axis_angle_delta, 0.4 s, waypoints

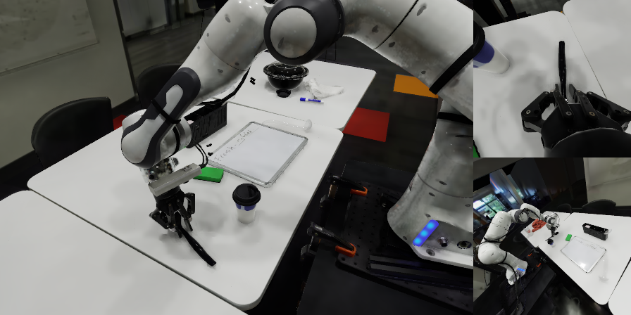R 559 154 17, -46 19 -87, 39 92 0, 31. Camera 182 573 663, 36 -73 -59, -90 -44 -1

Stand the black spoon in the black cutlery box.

position: -0.1 0.0 0.4; rotation: 0.70 0.17 0.70 0.2; gripper: 0.0
